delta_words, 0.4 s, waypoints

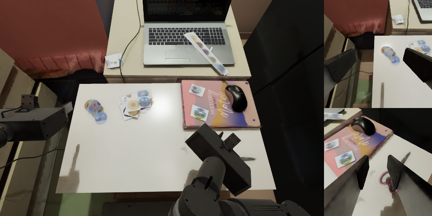R 201 495 116, 47 73 49, 67 7 -74, 31. L -306 435 196, -2 74 67, 100 0 4, 86. Camera 599, 2 91 41, 100 -2 0

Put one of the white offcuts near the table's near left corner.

R right 6 down 51 away 23 tipnear 10 cw 30 tipleft 23 close 1 L down 3 tipaway 0
